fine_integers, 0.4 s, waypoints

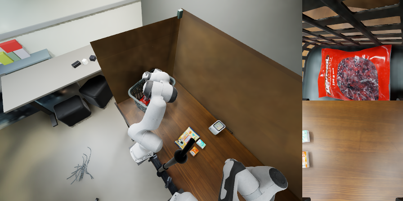R 333 -246 348, 1 -1 -100, 2 -100 1, 78. L 319 691 121, -49 -9 -87, 82 30 -49, 78. Camera -80 52 1201, 29 43 -85, 83 -56 0
33266,-24605,34773,31326,316,94,7800,31858,69108,12113,-15834,-22233,5194,7793

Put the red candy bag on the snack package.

33268,-24602,34775,31326,317,94,7800,31634,69777,7487,-15184,-21953,5665,7800
